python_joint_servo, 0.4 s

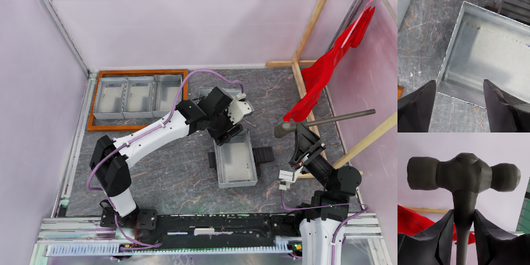R joints -13 15 19 9 -54 -97, 226 -235 320, 74 66 11, -27 13 95, 25. L joints -49 98 88 -43 7 13, 272 -26 199, 30 -54 -79, -89 -45 -3, 59. Camera -165 30 998, 48 4 -88, 5 -100 -2
right.servo_j([-0.232, 0.269, 0.326, 0.151, -0.948, -1.684])
right.gripper.move(0.025)
left.servo_j([-0.853, 1.707, 1.534, -0.749, 0.120, 0.222])
left.gripper.move(0.059)

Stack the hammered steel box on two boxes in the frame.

right.servo_j([-0.227, 0.262, 0.330, 0.184, -0.935, -1.683])
right.gripper.move(0.000)
left.servo_j([-0.752, 1.896, 1.603, -0.688, 0.431, 0.594])
left.gripper.move(0.060)
